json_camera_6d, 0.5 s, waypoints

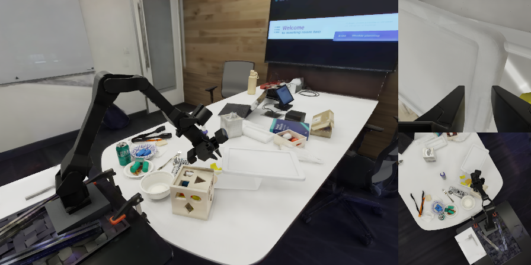R 76 97 821, 64 61 46, -76 56 33, 17. Camera 638, -2 -90 -45
{"arm": {"position": [0.076, 0.097, 0.821], "rotation": [0.053, 0.562, -0.825, -0.763, 0.556, 0.329], "gripper": 0.017}}

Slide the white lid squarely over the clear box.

{"arm": {"position": [0.073, 0.106, 0.826], "rotation": [0.035, 0.570, -0.821, -0.824, 0.481, 0.299], "gripper": 0.021}}
